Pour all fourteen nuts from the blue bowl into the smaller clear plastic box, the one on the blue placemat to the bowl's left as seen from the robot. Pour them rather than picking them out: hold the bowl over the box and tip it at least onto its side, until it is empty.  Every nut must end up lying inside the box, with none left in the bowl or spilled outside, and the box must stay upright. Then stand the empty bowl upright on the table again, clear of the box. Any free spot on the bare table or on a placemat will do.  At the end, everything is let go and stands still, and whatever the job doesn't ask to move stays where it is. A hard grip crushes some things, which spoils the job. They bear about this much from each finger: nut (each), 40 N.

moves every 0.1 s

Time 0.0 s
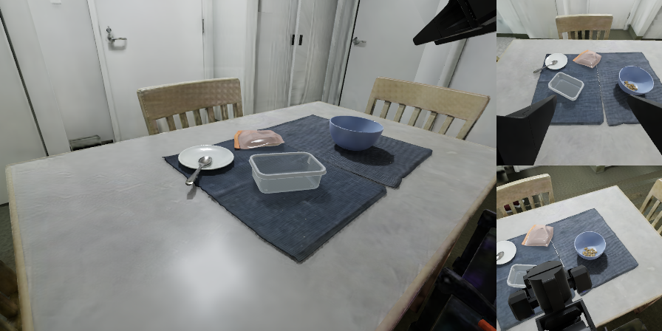C528 R568505364449564558575499566087

R503503506500501500460
R507506513499503501460
R514514526499506502468
R521519538499508502490
R526526548498510502508
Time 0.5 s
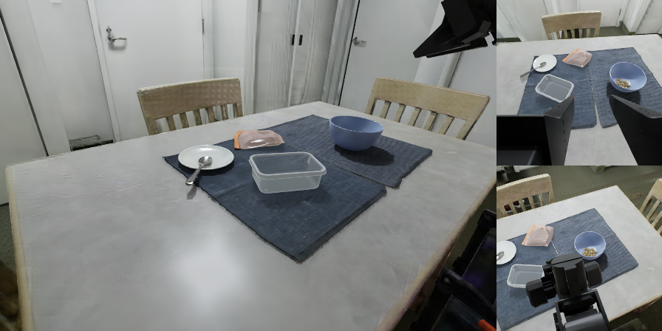C528 R575511376453564561581502559040

R528527551497510503500
R528529553497511503500
R528529553498511503500
R526530553498511503500
R527529553498511503500
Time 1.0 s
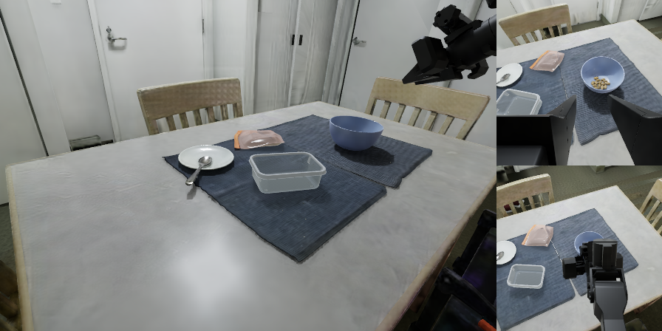C528 R588525400462565566589508544038

R526531553498511503500
R525532553498510503500
R524534553498510503500
R523534552498510502500
R517534547499508502500
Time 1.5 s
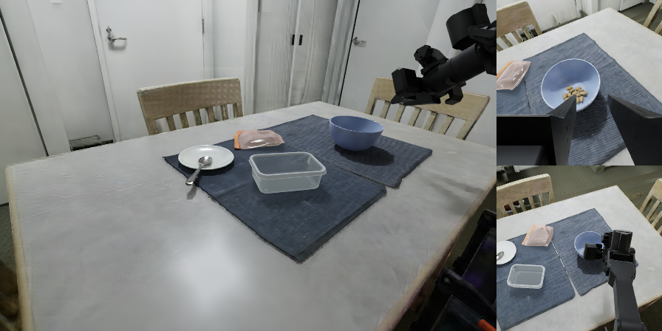C528 R601544428472566569596514525038

R512534542499507502500
R506527529499504501500
R501517517
R498507507
R499502503
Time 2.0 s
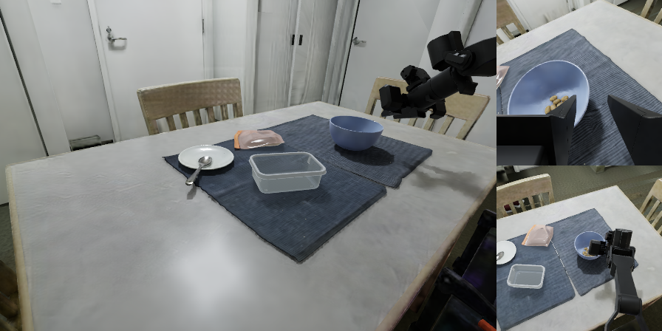C528 R603555438475567570597515520038

hold
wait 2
R498504506
R495509512501501501500
R493517517
R491521520
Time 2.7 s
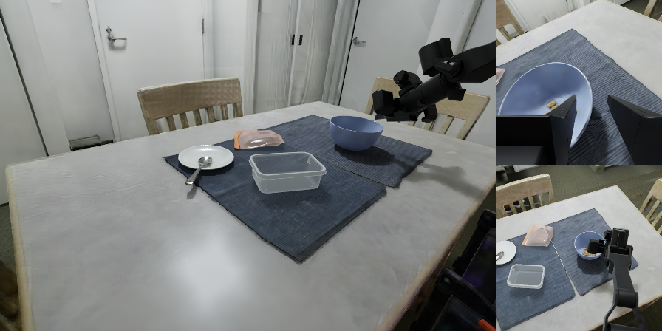C528 R600560443475566571597516520038

R492519516
R495515512
R497511509
R498509507
R498506504
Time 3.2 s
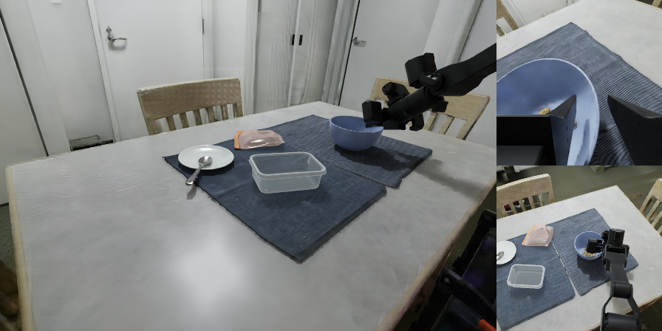C528 R598567447475566570597516520038

R499501502
hold
hold
hold
R500500500500500500462
R501499501500500500462
